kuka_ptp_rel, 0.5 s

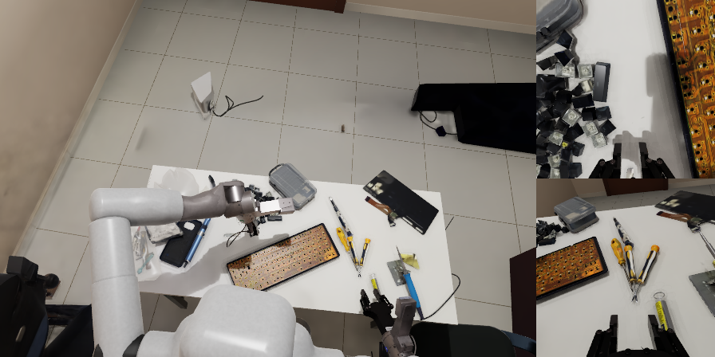R joints -63 9 37 -124 29 10 38, 238 -344 63, 84 27 -48, 19 -96 -22, 35. L joints -97 19 121 -91 -86 51 -8, 419 26 44, 8 -17 -98, -96 -27 -3, 19. Camera 1 -36 1215, 46 3 -89, 10 -100 2

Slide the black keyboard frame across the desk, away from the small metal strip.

R: PTP_REL {A1 -4.93, A2 -3.64, A3 -5.11, A4 -1.56, A5 9.08, A6 -2.57, A7 -0.86}
R: GRIP(25.8)
L: PTP_REL {A1 5.10, A2 -4.18, A3 -4.51, A4 4.19, A5 -8.35, A6 -5.52, A7 10.99}
L: GRIP(0.0)
